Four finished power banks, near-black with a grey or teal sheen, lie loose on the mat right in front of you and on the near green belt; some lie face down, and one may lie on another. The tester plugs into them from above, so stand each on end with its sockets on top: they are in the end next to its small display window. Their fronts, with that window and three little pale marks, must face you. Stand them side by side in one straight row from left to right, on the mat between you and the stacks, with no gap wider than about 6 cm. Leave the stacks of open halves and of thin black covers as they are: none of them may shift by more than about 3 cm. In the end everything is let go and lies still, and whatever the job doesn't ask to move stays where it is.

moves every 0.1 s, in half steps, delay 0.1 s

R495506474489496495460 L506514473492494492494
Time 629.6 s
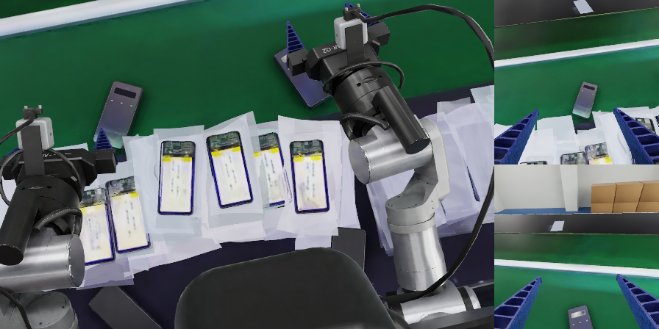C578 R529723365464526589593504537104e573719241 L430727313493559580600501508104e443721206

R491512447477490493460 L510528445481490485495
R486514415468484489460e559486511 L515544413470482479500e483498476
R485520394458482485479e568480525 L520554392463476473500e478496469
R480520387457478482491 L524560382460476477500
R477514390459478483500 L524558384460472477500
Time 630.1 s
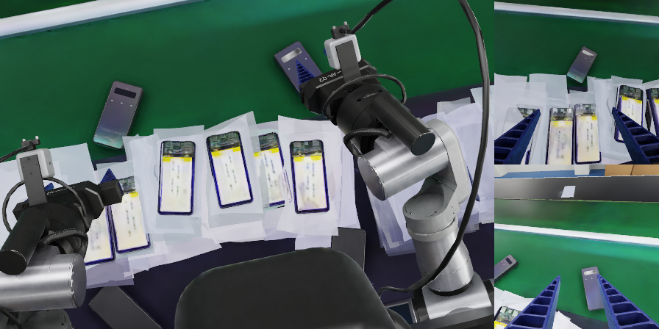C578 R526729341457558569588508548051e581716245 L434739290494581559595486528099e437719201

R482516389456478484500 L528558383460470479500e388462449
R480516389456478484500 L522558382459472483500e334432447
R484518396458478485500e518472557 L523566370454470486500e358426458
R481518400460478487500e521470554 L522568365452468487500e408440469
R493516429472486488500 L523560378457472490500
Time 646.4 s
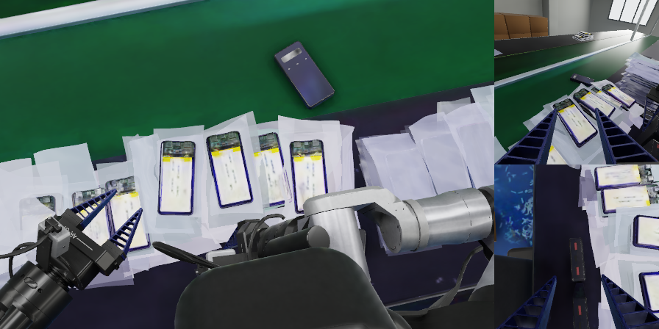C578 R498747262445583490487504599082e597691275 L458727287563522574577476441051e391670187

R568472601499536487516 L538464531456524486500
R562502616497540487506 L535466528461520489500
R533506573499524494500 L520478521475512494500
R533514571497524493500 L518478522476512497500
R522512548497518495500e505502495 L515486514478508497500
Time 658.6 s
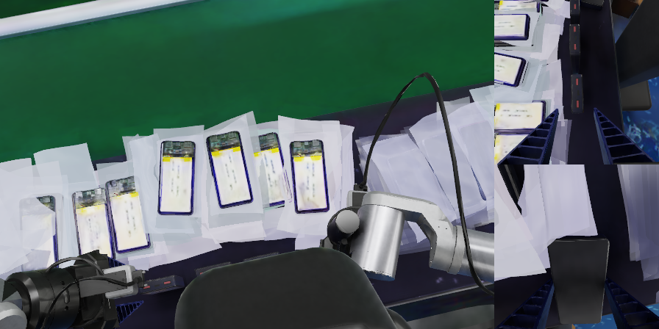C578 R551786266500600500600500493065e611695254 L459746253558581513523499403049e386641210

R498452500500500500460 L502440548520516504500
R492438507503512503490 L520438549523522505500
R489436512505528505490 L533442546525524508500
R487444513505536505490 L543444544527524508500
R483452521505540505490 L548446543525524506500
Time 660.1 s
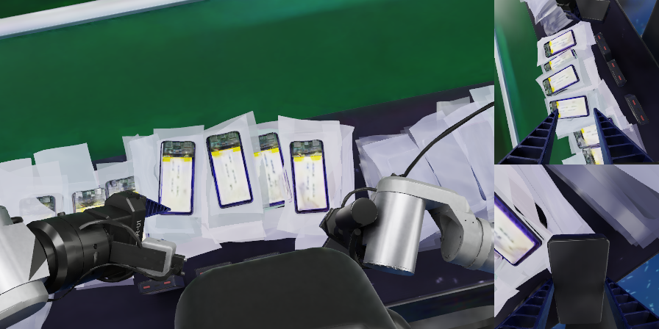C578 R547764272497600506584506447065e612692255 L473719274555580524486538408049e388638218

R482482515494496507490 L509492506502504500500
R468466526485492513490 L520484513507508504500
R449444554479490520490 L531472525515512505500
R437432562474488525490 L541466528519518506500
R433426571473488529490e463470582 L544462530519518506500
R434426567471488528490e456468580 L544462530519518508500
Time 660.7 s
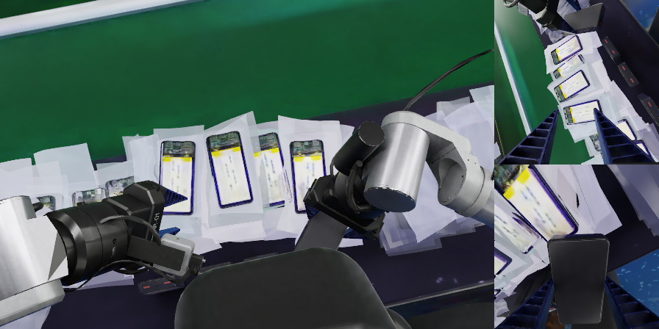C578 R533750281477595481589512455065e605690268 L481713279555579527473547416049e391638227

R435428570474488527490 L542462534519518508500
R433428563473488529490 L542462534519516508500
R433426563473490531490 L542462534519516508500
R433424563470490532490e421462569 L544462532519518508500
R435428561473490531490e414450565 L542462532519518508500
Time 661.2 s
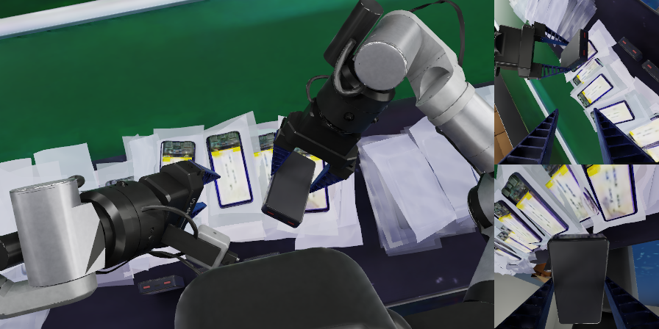C578 R515730296457577453589527462065e588684285 L493704287553579531457557430049e396637239

R441434561475492527490 L540464531519516508500
R454450541481494520490 L527474525513510505500
R469466528487498513490 L517482516509506504500
R487484512493500505490 L508490508
R497494503e497484505 L503494503e501508504
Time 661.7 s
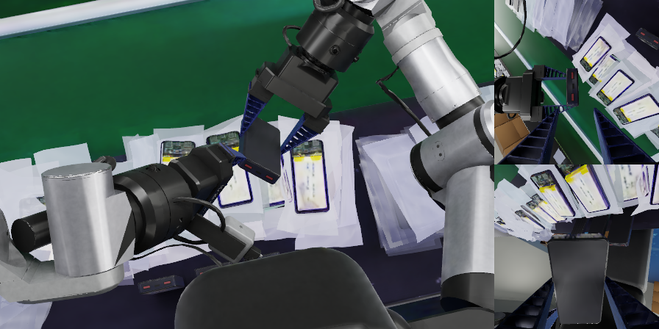C578 R505719306448562441585535462065e571676295 L499698291552578535448561440049e401635246

Re505488503 L499498504e498510502
hold
hold
hold
hold
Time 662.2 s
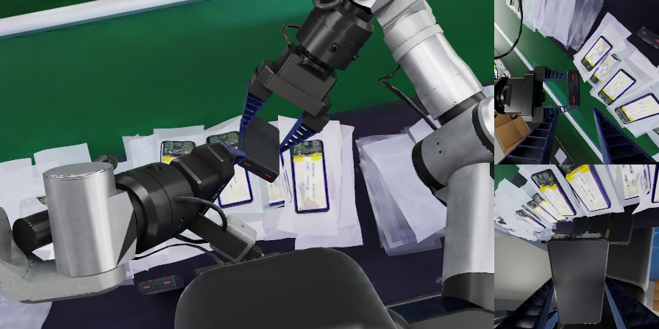C578 R506719306448562441586535462065e571675295 L499698292552578535448561440049e402637248

hold
L512516509
L525530518
L529544519
L530550521
Re505482505 L523544515496500499493
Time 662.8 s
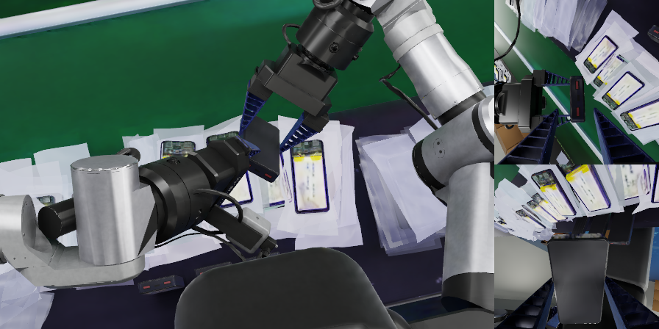C578 R506719306448562441586535462065e571674295 L504704296552578535448562441049e406640253

Re507478506 L518536512496500499493
R504506501 L508518508500500500460
L502506500500500500460
L498502500500498500471
L498502498498498500481
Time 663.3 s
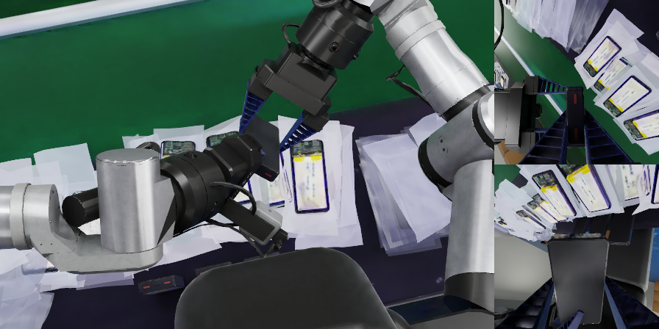C578 R506719306448562441586535462065e571672296 L508710298553578535448561441020e409645257

R500500500500500502531 L498500500500500500481
R500498502500500502531 L500500500500500500481
R528470533500500500525e485458513
R554440559500500498507e452414524
R538460549 L511516488493492496490
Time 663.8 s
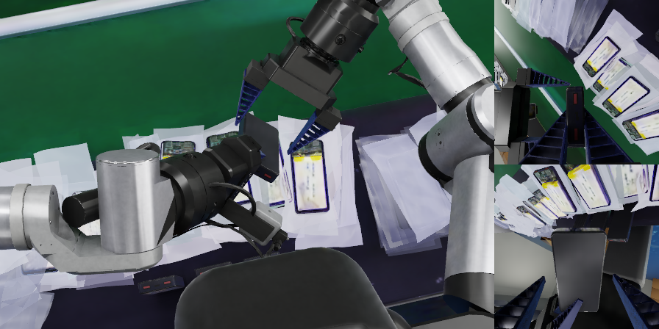C578 R510712310448559439585537463094e569668297 L507710298552578534448561440020e410647258

R516496522503504495500 L522532476483484492490
R502506498 L537552455472478488490
L545560446469470485490
L549564437465470484490
L551564436465470484490e538588515
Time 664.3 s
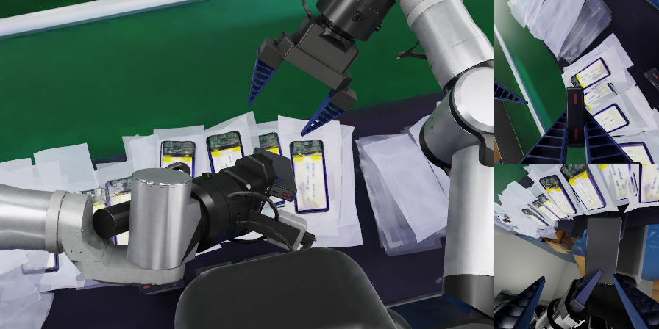C578 R512711313448562441585536462094e566661299 L517722287554579528472548417020e416658262

L548564439464468486490e541594509
L550562439464468486490
L547566447464468488490
Re496488501 L543576446461468489490
Re496488501 L531584460463466492490
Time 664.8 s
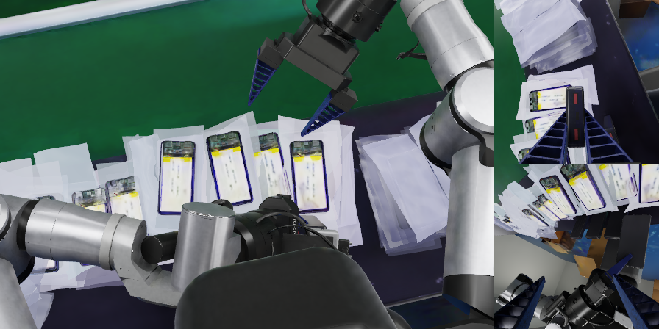C578 R511711313447560440585537462094e566661299 L529740273557580519505519402020e426680262

R506504501 L524588466463466492490
L512576482475478494505e509566459
L504564491486488497500e503548466
L502544498494494499500
L503530497
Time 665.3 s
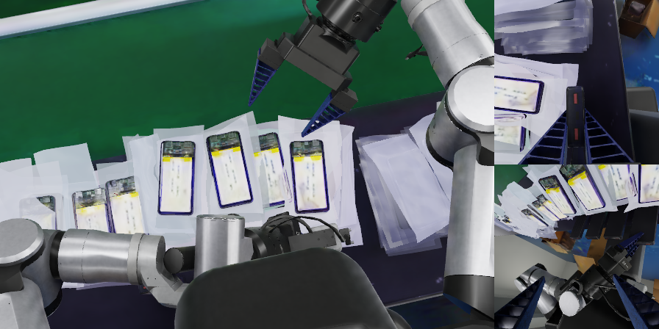C578 R512712313448561440585535462094e566660299 L532758268557581513523500403020e429694255

L502516498
L500508498
L502502498500500498531
L500498500500500498531
L481474494500500500519
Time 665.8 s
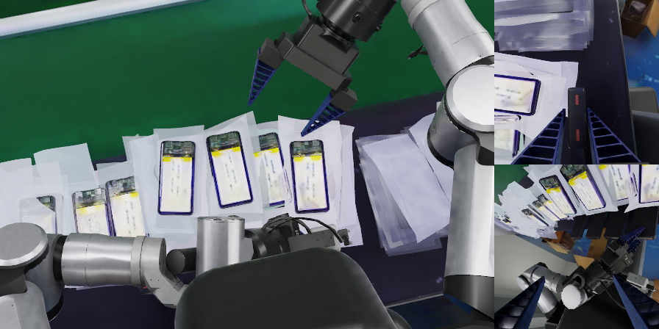C578 R512711313448561441585535462094e566660299 L532760269558581514523500403039e428694254

L466450488
Re494490501 L439428499
Re494488501 L416416508
R506506501 L400434535e406432469
L396454555e411434456
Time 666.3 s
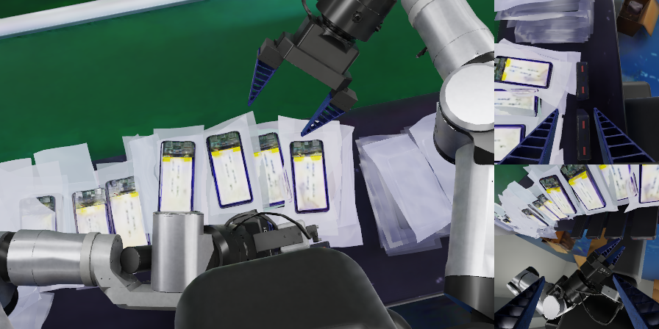C578 R512712313448562441586535462094e566658299 L514744270558581513522500402049e413682251

L389474568
L389480574
L391484574
L396482573
L423486553
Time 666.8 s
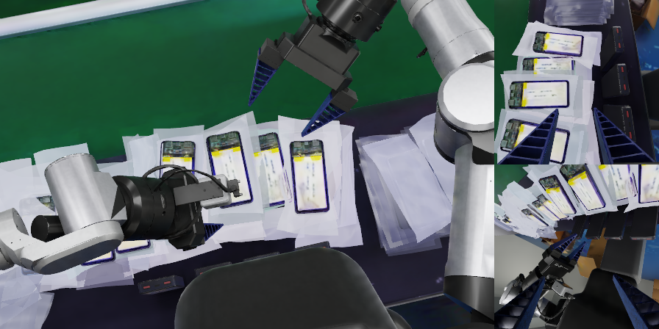C578 R512711313448561441585535462094e565658299 L486739286558581512521499402049e397668241

L451488536
L479494514
L491498504
hold
hold
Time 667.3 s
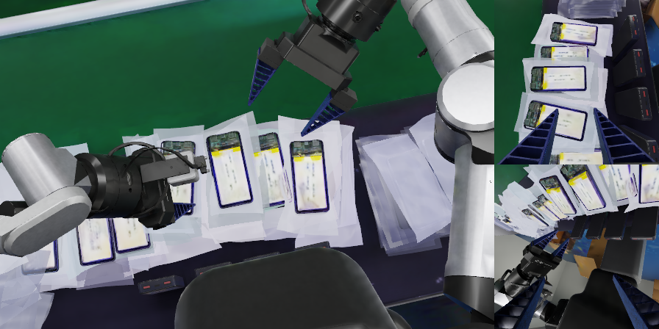C578 R512711313448561441585535462094e565658299 L480737291558581514523500403049e395664238

hold
hold
hold
hold
hold
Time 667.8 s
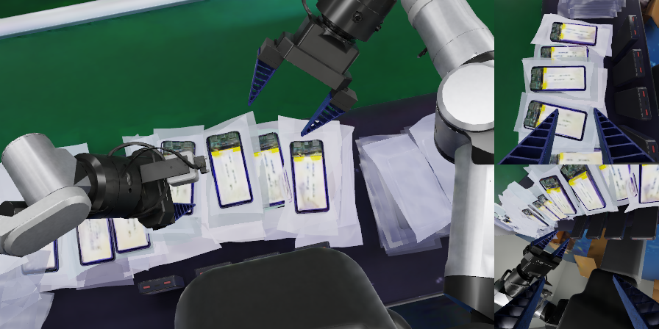C578 R512711313448561441585535462094e565658299 L480737291558581514523500403049e395664238

hold
hold
hold
hold
hold
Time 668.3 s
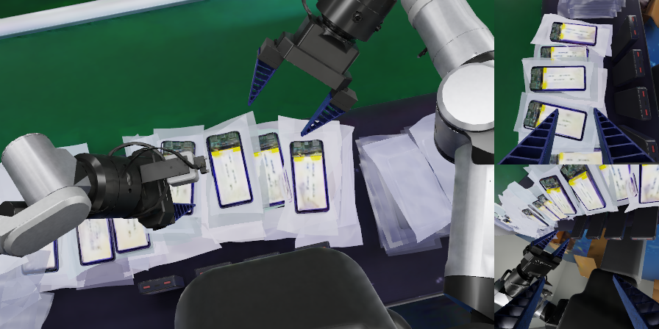C578 R512711313448561441585535462094e565658299 L480737291558581514523500403049e395664238

done
